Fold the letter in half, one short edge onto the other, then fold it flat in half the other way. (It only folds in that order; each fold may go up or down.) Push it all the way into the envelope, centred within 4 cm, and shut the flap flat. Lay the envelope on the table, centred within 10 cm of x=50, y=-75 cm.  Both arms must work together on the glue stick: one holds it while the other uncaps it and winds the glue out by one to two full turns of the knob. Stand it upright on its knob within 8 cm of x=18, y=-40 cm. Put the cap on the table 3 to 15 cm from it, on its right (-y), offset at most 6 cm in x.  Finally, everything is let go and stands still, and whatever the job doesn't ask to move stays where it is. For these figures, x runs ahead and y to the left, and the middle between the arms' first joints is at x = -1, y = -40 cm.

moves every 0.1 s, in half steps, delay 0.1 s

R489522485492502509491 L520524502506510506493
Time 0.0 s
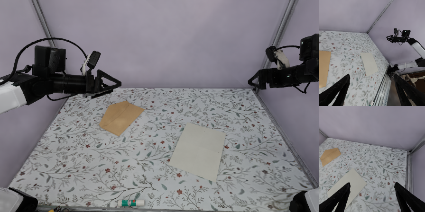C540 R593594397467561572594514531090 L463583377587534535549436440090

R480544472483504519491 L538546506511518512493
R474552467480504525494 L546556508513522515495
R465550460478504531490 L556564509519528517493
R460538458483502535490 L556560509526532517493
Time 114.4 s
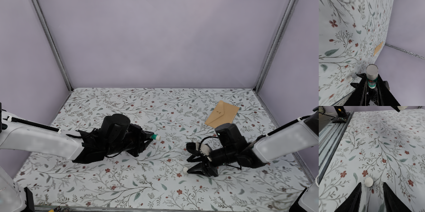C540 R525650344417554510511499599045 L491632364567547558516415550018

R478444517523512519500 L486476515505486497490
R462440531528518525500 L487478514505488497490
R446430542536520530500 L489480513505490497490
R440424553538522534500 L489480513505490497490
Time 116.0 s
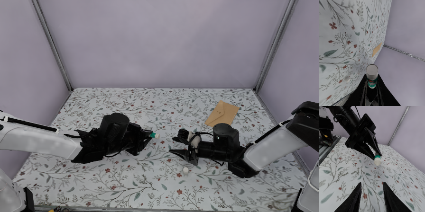C540 R508633354409521537530472591045 L490630365566546560515414549018

R484456525513510515500 L492488509503492498490
R490462522554502494500 L492488509503492498490
R492468518595496473500 L493488508503494498490
R495472515630488453500 L493488508503494498490
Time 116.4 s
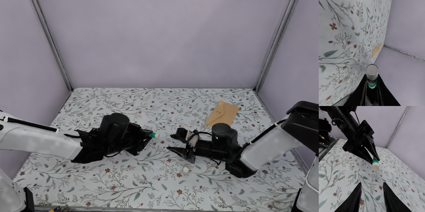C540 R507631355409517538529459586045 L490630365565546560515414549018

R495474515650486444500 L493488508503494498490
R497474515660484438500 L493488508503494498490
R496474516666484435500 L493488508503494498490
R497476515667484434500 L493488508503494498490
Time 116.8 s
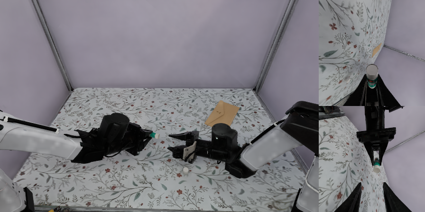C540 R506631355409517539501409542045 L490630365565545560515414549018

R497476515669482433500 L493488508502494499490
R496476514627488452500 L494490506
R496476514584494470500 L496494505
R496476514546500488500
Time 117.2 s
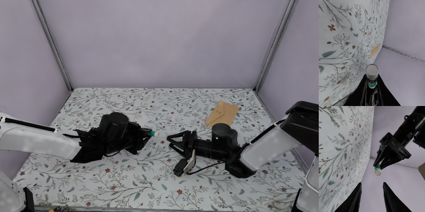C540 R507631356409517539474405481045 L489629366565544562513413548018

R496476514528502496500
R496476514519504501500
R496476514514504504500
R496478514511506503500
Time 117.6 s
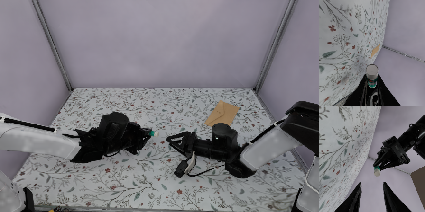C540 R507631356409517539472408473045 L489629366564545562513414548018

R496478514509506504500
R496476514509506504500
R496478514507506505500 L503496501
R496478514507506505500 L503496501
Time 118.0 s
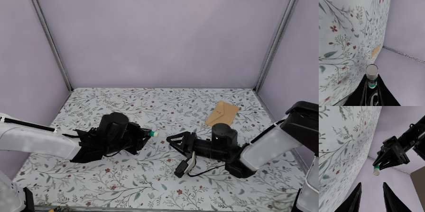C540 R507631356410517539471408473045 L488629366564545562513414549018

R496478514507506505500 L503496501
R496478514507504505500 L503496501
R496476514507504505500 L503496501
R497480511507504505500 L503496501
R499482510506504503500 L502496503
R499484510506504503500 L502496503
R498484508506504503500 L502496503
R498484508505504504500 L503496501
R498484508505504504500 L504496500
R498484508505504504500 L503496501
R500484507505504504500 L503496501
R500484507505504504500 L503496501
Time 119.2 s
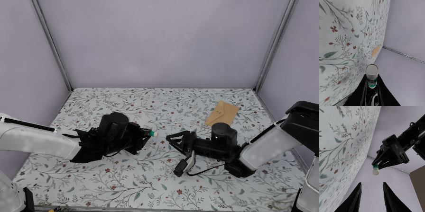C540 R506630356410516540471408472045 L488629366564545562513414549018

R500484507505504504500 L503496501
R498484508505504504500 L503496501
R481486511506504503500 L502496503
R468488512506502503500 L503496501
R466490513506502503500 L503496501
R471496514 L503496501
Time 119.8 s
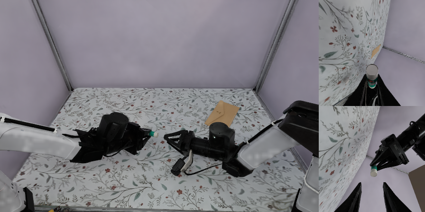C540 R502629357409514540473408471045 L488629366564545562513414549018

R477498516 L502496503
R477496516 L502496503
R480496514 L503496501
R485496513 L504496500
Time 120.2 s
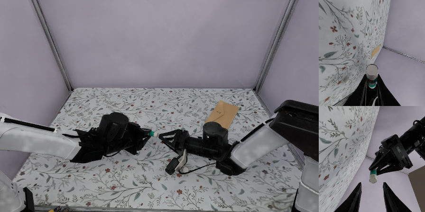C540 R499629358410514540473409470045 L488629366564545562513414549018

R486498512 L503496501
R483498514 L503496501
R482500513 L503496501
R486502512 L503496501
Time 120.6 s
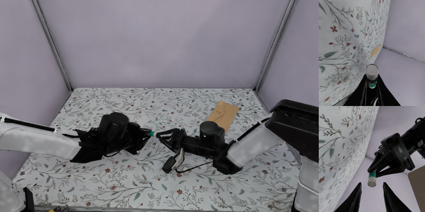C540 R496629360410513541473409469045 L488629366564545562513414549018

R493502508 L503496501
R497502506 L502496503
R499502505 L503496501
R499502505 L503496501
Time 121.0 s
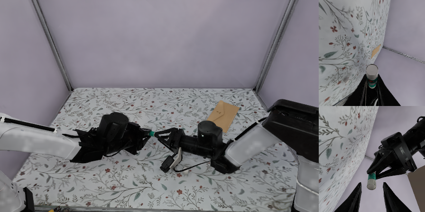C540 R496629360410512541473409469045 L488629366564545562513414549018

R499502505500502500467 L503496501
R499504505500502500467 L503496501
R500504504500502500478 L502496503
R499500503500502500494 L503496501
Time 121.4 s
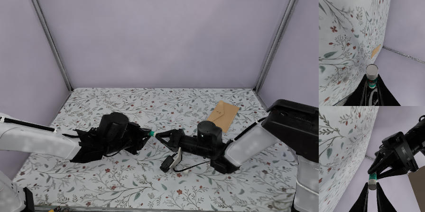C540 R496629360410513541473409469018 L488629366564545563513414549018

R499500503500500500494 L503496501
R499500503500500500494 L504496500
R499500503460506518504 L503496501
R499500503418510538500 L503496501
R499500503380514555500 L504496502
R499500503359518564500 L503496501
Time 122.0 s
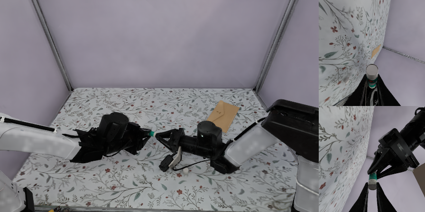C540 R496629360410513541483402493018 L488630366563546562514414549018

R499500503349518570500 L504494502
R502502503343520572500 L504494502
R502502503339520574500 L505492501
R502502503339520574500 L505490501
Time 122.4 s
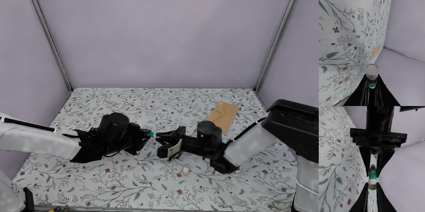C540 R495629360410512541515419557018 L488630365563547562515414549018

R502502503338520575500 L506490503503500494490
R502502503338520575500 L506488503503500494490
R502502503338520575500 L506486503503500494490
R501502502338518575500 L508486502502500492490
